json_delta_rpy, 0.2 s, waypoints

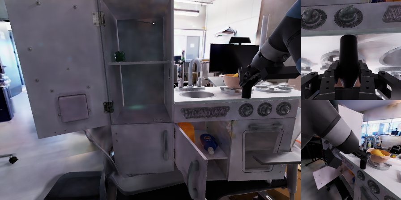R 633 -139 60, 69 -27 -67, 36 93 0, 29. Camera 198 399 152, 92 -30 -24, -32 -95 -4

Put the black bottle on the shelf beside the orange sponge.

{"arm": {"position": {"x": -9.5, "y": 3.2, "z": 20.0}, "rotation": {"roll": 0.0, "pitch": -0.2, "yaw": 0.0}, "grip": 0.00}}
